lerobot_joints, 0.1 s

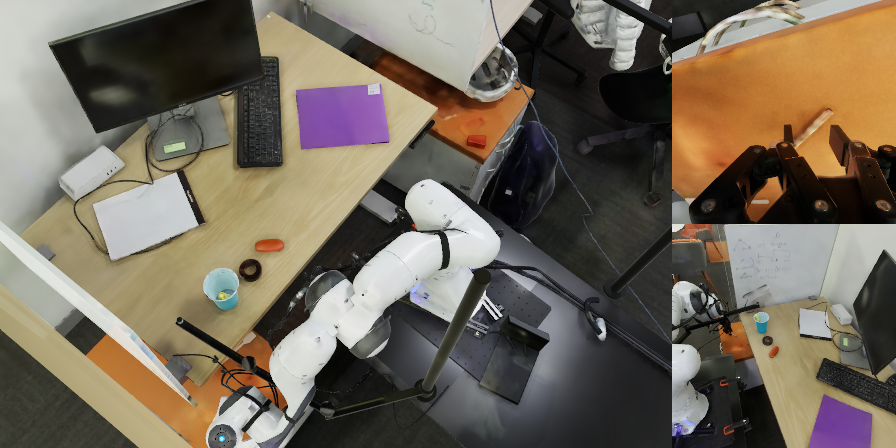R joints 85 83 -10 -63 -9 138 101, 196 648 -192, 25 -15 -96, 23 97 -9, 41. Camera -263 709 1733, 31 -34 -89, -75 -66 0
{"j1.pos": 84.7, "j2.pos": 83.0, "j3.pos": -10.1, "j4.pos": -62.7, "j5.pos": -9.0, "j6.pos": 138.0, "j7.pos": 100.8, "grip.pos": 46}

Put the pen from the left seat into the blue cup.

{"j1.pos": 85.6, "j2.pos": 86.5, "j3.pos": -11.5, "j4.pos": -58.1, "j5.pos": -9.3, "j6.pos": 137.5, "j7.pos": 103.8, "grip.pos": 47}
